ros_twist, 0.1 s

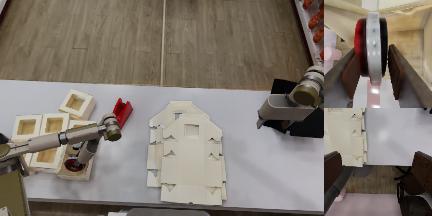R 422 -367 431, -2 1 -100, 3 -100 -1, 84. L 338 389 147, -35 54 -76, 92 4 -39, 29. Camera 17 19 1284, 47 1 -88, 5 -100 2

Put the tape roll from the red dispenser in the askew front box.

right_twist: {linear: {x: 0.000, y: 0.000, z: 0.000}, angular: {x: 0.00, y: 0.00, z: 0.00}}
right_gripper: {position: 0.084}
left_twist: {linear: {x: -0.008, y: 0.032, z: -0.049}, angular: {x: 0.01, y: -0.03, z: 0.01}}
left_gripper: {position: 0.018}
